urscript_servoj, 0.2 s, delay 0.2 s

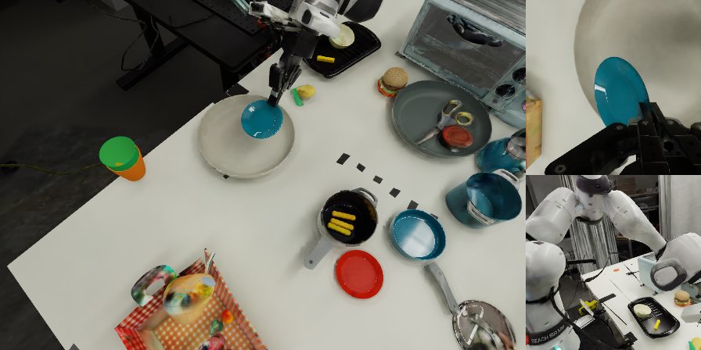R joints 35 52 -57 -136 62 176 -71, 415 -385 115, 3 -61 -79, -7 79 -62, 5. Camera 699 -755 654, -29 34 -89, 76 65 0
servoj([0.6143, 0.9112, -0.9895, -2.3687, 1.0810, 3.0751, -1.2393])
rq_move(240)

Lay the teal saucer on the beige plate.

servoj([0.3951, 0.8887, -0.8275, -2.3205, 1.1633, 3.1451, -1.3083])
rq_move(255)
